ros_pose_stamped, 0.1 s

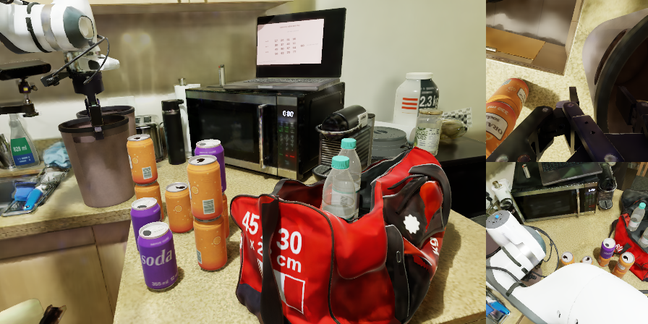R 388 432 232, 0 3 -100, 26 96 3, 44. Camera 95 -487 438, 63 70 -33, 73 -68 -5
pose: {position: {x: 0.3876, y: 0.4320, z: 0.2325}, orientation: {x: -0.133, y: -0.991, z: -0.013, w: 0.002}}
gripper: {position: 0.0441}

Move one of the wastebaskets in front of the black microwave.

pose: {position: {x: 0.3884, y: 0.4331, z: 0.2292}, orientation: {x: -0.133, y: -0.991, z: -0.016, w: 0.000}}
gripper: {position: 0.0042}
